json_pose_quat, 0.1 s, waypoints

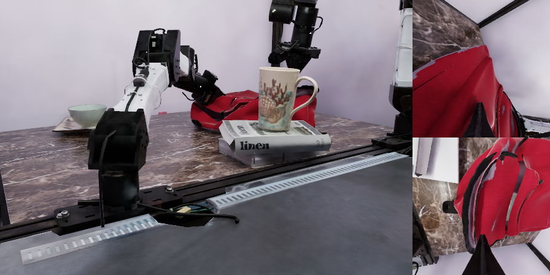R 246 -210 171, 19 3 -98, 98 12 19, 0. L 483 -115 100, 15 -93 -34, -32 -37 87, 0. Camera -552 563 269, 83 -49 -25, -51 -86 -1
{"right": {"position": [0.246, -0.210, 0.171], "rotation": [0.061, 0.660, 0.745, 0.072], "gripper": 0.000}, "left": {"position": [0.483, -0.115, 0.100], "rotation": [0.552, 0.814, -0.093, 0.154], "gripper": 0.000}}

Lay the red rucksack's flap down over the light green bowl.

{"right": {"position": [0.295, -0.210, 0.157], "rotation": [0.060, 0.663, 0.744, 0.064]}, "left": {"position": [0.482, -0.114, 0.088], "rotation": [0.544, 0.822, -0.088, 0.147]}}
